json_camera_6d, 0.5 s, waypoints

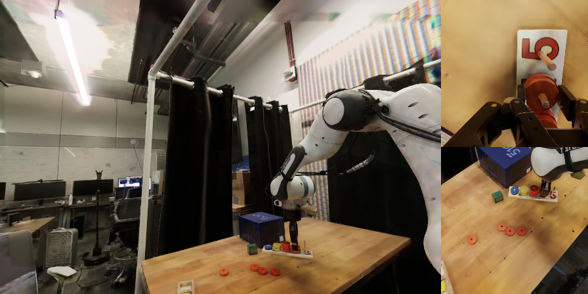R 337 447 804, 6 99 -15, -40 -11 -91, 36. Camera 379, -5 -99 14
{"arm": {"position": [0.337, 0.447, 0.804], "rotation": [0.913, -0.110, -0.393, -0.405, -0.110, -0.908], "gripper": 0.036}}

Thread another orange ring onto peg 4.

{"arm": {"position": [0.337, 0.446, 0.800], "rotation": [0.912, -0.110, -0.395, -0.406, -0.112, -0.907], "gripper": 0.000}}
